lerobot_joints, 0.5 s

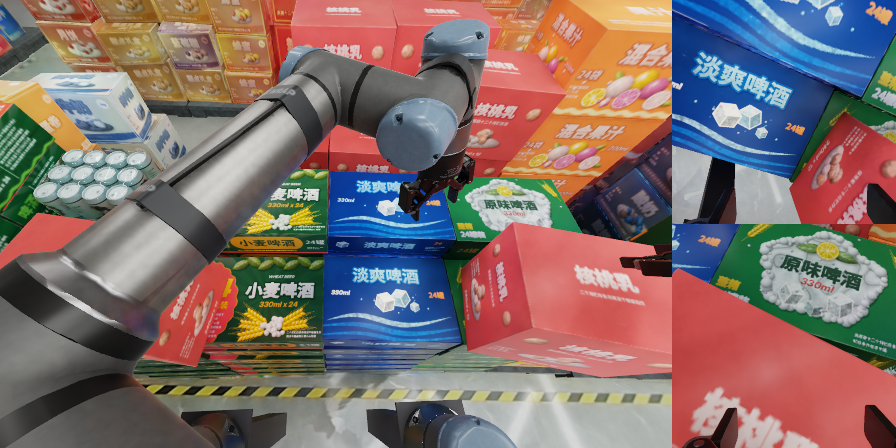R joints -139 -82 -109 -63 115 -62, 307 -634 1215, 48 10 -87, 26 -96 4, 86. L joints -122 -105 -75 -88 77 -54, 416 -237 1233, -8 -22 -97, 37 -91 18, 87. Camera 90 -10 1671, 56 -4 -83, -4 -100 2
{"right_j1.pos": -139.1, "right_j2.pos": -82.3, "right_j3.pos": -108.7, "right_j4.pos": -63.4, "right_j5.pos": 115.1, "right_j6.pos": -61.9, "right_grip.pos": 98, "left_j1.pos": -121.8, "left_j2.pos": -104.7, "left_j3.pos": -75.2, "left_j4.pos": -87.6, "left_j5.pos": 76.6, "left_j6.pos": -53.5, "left_grip.pos": 100}

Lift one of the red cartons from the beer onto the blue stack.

{"right_j1.pos": -157.5, "right_j2.pos": -96.3, "right_j3.pos": -89.9, "right_j4.pos": -93.4, "right_j5.pos": 113.9, "right_j6.pos": -96.6, "right_grip.pos": 99, "left_j1.pos": -129.3, "left_j2.pos": -126.4, "left_j3.pos": -49.3, "left_j4.pos": -93.6, "left_j5.pos": 67.2, "left_j6.pos": -67.5, "left_grip.pos": 100}
